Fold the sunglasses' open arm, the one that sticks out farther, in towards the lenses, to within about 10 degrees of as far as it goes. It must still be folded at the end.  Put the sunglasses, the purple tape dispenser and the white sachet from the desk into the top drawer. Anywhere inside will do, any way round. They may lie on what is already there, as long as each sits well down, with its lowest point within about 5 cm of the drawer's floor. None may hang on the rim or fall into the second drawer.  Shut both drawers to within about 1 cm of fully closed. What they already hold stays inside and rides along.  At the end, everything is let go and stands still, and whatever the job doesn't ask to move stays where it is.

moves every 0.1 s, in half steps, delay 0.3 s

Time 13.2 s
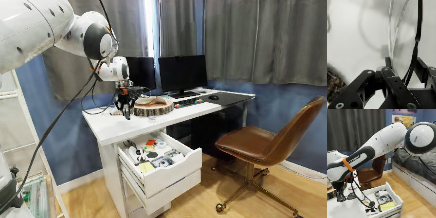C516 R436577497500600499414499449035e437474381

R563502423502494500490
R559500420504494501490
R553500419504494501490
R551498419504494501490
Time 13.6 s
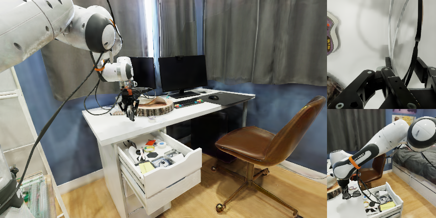C516 R445578490500600498415499448035e441470378

R531496441
R533496441
R534496442504494499490
R544498436504494499490
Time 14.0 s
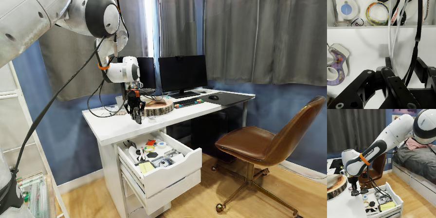C516 R457578477500600498416499446035e448461371

R532498452504494499490
R537498450504496501490
R539500449504494501490
R547500442506494501490
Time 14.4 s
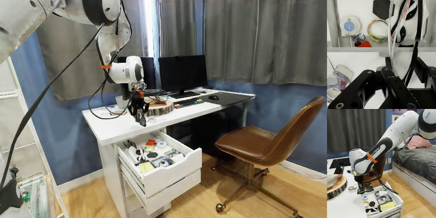C516 R463579470500600498417499444035e451456367

R533498458506496499490
R534508456506496499490
R534518456506494499490
R541528449506494499490
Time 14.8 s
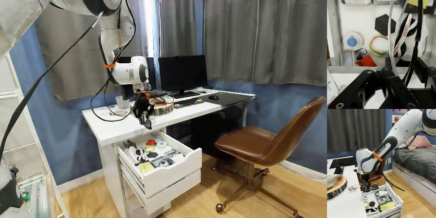C516 R470580461500600497418498443035e453453362

R543546450504494499490
R544558454504496499490
R541568459505496497490
R534580472505496497490
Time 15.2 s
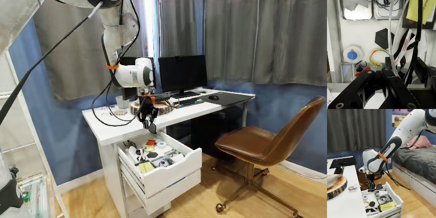C516 R476583452499600498419498442035e456451358

R528590481507496497490
R525598487507496497490
R518574500507496497490
R518576500507496497490
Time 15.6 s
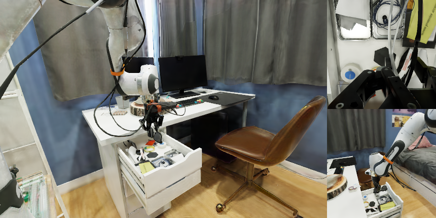C516 R482592443499600497419497441035e460452356

R520578500505496497490
R523582499505496497490
R519570506505496497490
R518566512507496495490
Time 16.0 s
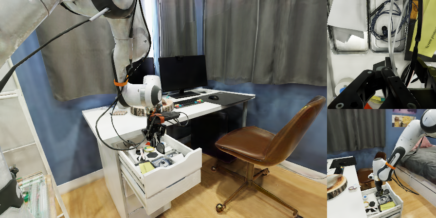C516 R485604438498600497419497441035e464458358

R518558520507496495490
R518554522505496495490
R518550524505496495490
R515546528505496495490
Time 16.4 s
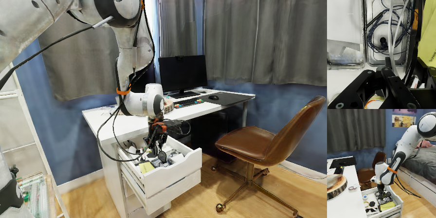C516 R486612434498600497419497441035e466462359

R512542529505496495490
R510540529505496495490
R510538529505496495490
R510538529505496495490
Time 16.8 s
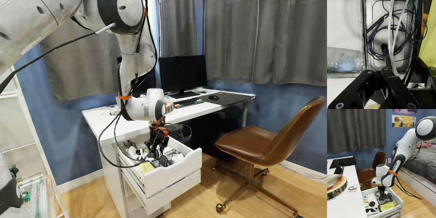C516 R487617433498600498419497442035e467465360

R510538529505496495490
R510532529505496495490
R510526529505496495490
R511522527505496495490
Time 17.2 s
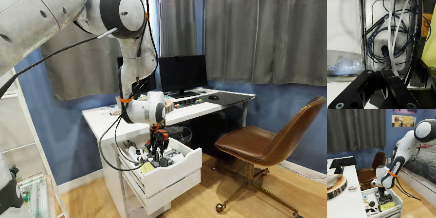C516 R487620433497600498419496442035e468468361

R511518527506496493490
R508516522503498495490
R503512515
R500508508
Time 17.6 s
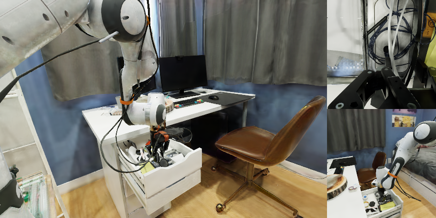C516 R488622435498600499420498440035e468470362

R501502504
hold
R502496498
R501496496
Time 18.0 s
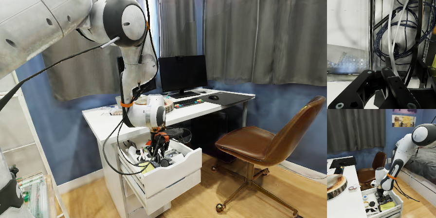C516 R488624437500600500421500439035e467472364

R499498496
R499498496
R499498496
R497498495
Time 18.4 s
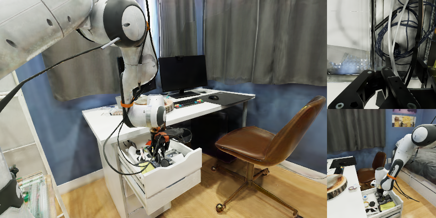C516 R489624437500600500420500440035e467472364

R499498496
R497498495
R497498495500498500517
R497498495500498500517
R497498495500500500517
R498496498500500502508
R498496498
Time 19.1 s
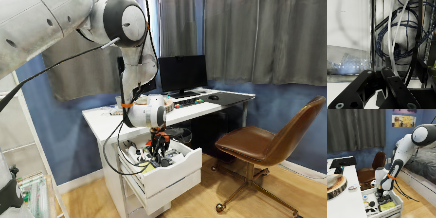C516 R489624437500600500420500440039e467472364

R498496498
R498496498
R498496500
R498496500
R498496502
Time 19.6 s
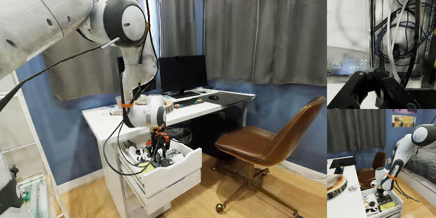C516 R489624437500600500420500440052e468472364

R496496501
R496470501
R496446499
R499408504
R498380508498502500500
R496368530500510500510
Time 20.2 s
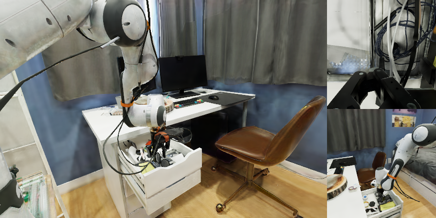C516 R488622438500600500420500440052e467471363

R491370551502518500510
R488380569504524501517
R487392581504530501509
R489404594504534501517
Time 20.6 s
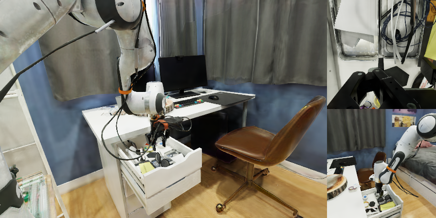C516 R489606442500600502418502443059e465462359

R488412608506536501509
R485436611506534501510
R484456609504530501500
R485474603504528503500
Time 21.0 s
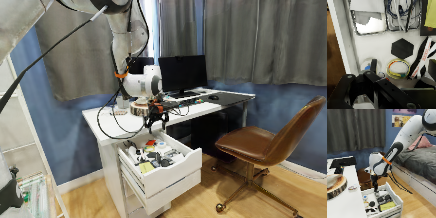C516 R487589453501600506411504454077e460454358

R484492605504528503500
R486510609504528503500
R487520612504528501500
R485526613504528501500
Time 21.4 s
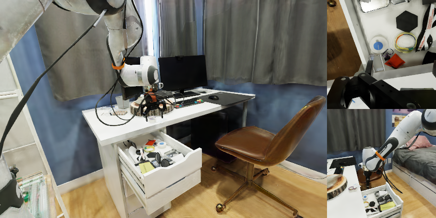C516 R483578467502599510406505467083e456454362

R484526615504528501500
R486526609504526501500
R494524587502520500500
R496524577502518500500
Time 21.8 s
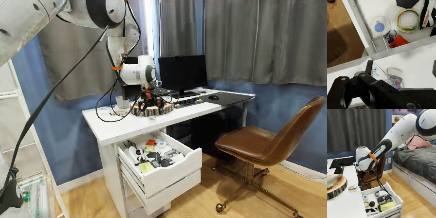C516 R479577481502599513402505479083e453460368

R498522567502518500500
R499522563500516500500
R498520557500514498500
R498520551500512498500
